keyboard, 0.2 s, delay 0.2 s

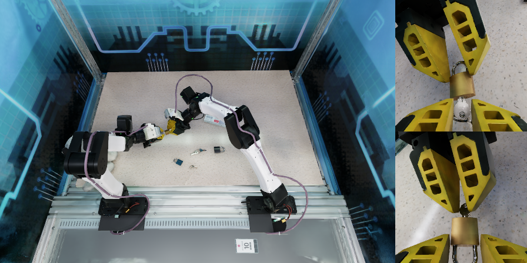R -135 884 527, -76 54 -36, -36 10 93, 23. L -177 884 509, 79 45 42, 28 34 -90, 14. Camera 946, -1 86 51, 100 1 0

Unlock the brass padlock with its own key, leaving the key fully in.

R> a1 r2 w1 k2 l1 x23 L> a1 r1 i7 j3 x14
